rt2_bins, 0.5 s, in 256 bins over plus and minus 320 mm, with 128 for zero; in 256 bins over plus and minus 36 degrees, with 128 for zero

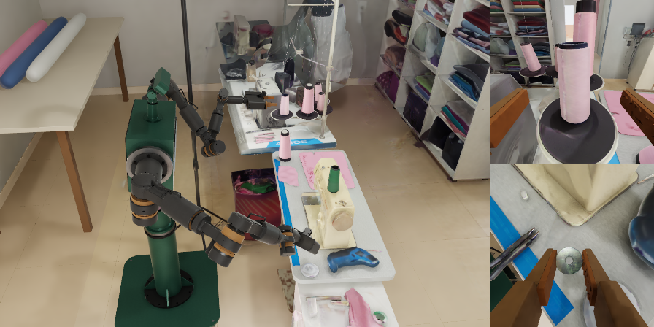R 602 -321 68, 45 47 -77, 72 -69 0, 19. L 602 582 247, 99 4 -10, 4 -100 0, 72. Camera 236 -1540 1310, 8 82 -56, 99 -10 0

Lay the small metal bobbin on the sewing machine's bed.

0 119 158 122 135 157 112 234 129 127 128 128 128 127 0
